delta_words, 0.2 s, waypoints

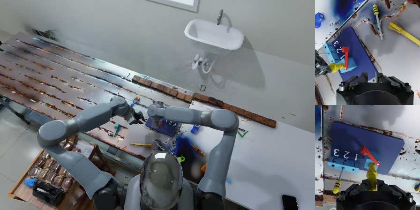R 36 1110 688, 9 86 51, -98 0 18, 18. L -73 1125 628, 41 90 18, -77 44 -46, 18. Camera 1229, 1 83 56, 100 -2 0

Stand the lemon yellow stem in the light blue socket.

R down 5 tipaway 0 close 13 L right 0 tipaway 0 open 1
